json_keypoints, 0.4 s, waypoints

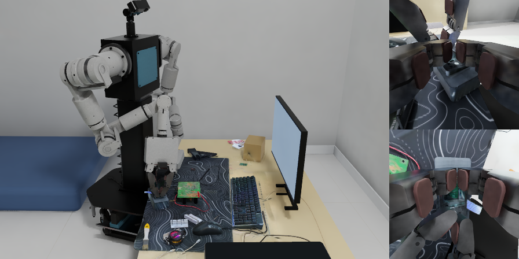R 249 -262 53, 4 -28 -96, -79 -59 14, 17. L 210 -211 76, 13 -97 -22, -99 -12 -6, 20. Camera 940 -1678 962, -32 88 -34, 94 34 0
{"right": {"points": [243.8, -227.6, 168.3, 263.3, -250.5, 50.6, 233.8, -272.5, 55.9]}, "left": {"points": [194.1, -95.6, 103.2, 190.3, -214.0, 75.2, 230.3, -209.0, 77.7]}}

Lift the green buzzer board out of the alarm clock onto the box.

{"right": {"points": [241.2, -228.9, 168.6, 260.7, -251.1, 50.8, 230.8, -273.5, 56.1]}, "left": {"points": [194.0, -95.7, 103.2, 190.4, -214.1, 75.3, 230.0, -209.1, 77.8]}}
